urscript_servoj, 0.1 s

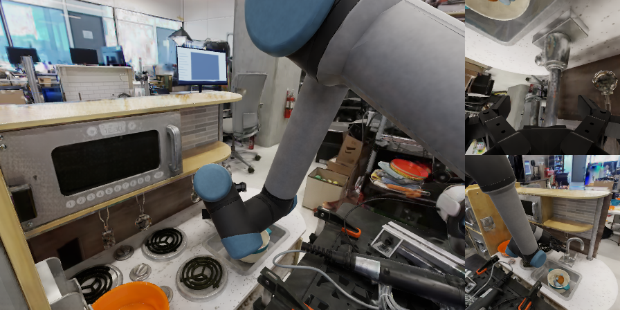R joints -184 -31 106 -210 -128 203, 672 -69 199, 51 -66 -55, 73 67 -13, 85. Camera 234 393 572, 61 -70 -37, -74 -67 5
servoj([-3.2162, -0.5390, 1.8478, -3.6726, -2.2348, 3.5365])
rq_move(1)

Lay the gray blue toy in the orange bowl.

servoj([-3.2439, -0.6016, 1.8913, -3.5938, -2.1486, 3.3965])
rq_move(0)
